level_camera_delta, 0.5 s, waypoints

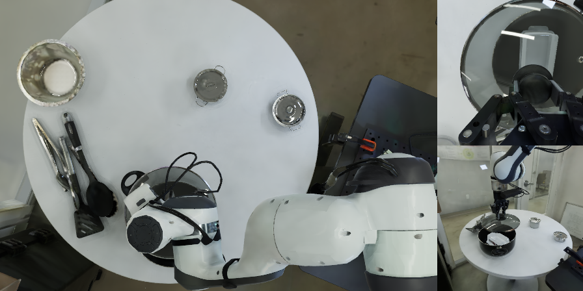R -138 1180 -119, 2 100 1, -14 1 -99, 47. Camera 1393, -1 100 5, 100 1 0

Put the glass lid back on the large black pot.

R499533459498501508460
